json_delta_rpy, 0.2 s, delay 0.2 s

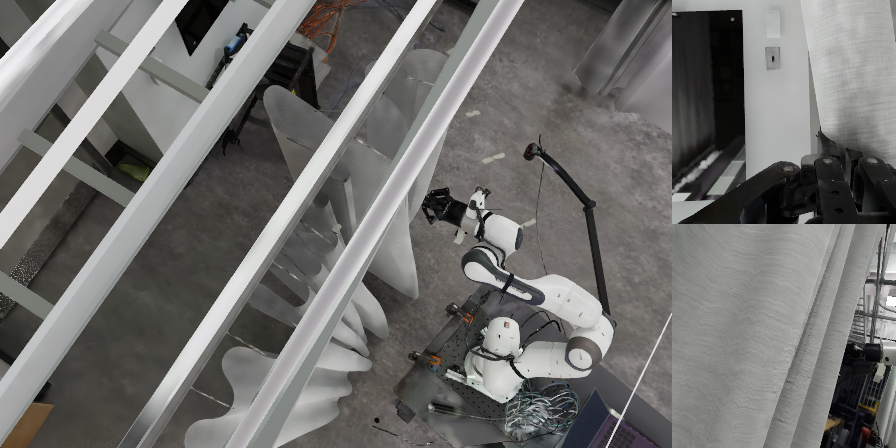R 527 -169 631, 94 19 -27, -19 98 3, 7. Camera 248 540 2854, 18 -20 -96, -75 -66 0

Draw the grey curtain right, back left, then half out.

{"arm": {"position": {"x": 0.9, "y": -4.7, "z": 0.1}, "rotation": {"roll": 0.1, "pitch": 0.0, "yaw": -0.2}, "grip": 0.00}}
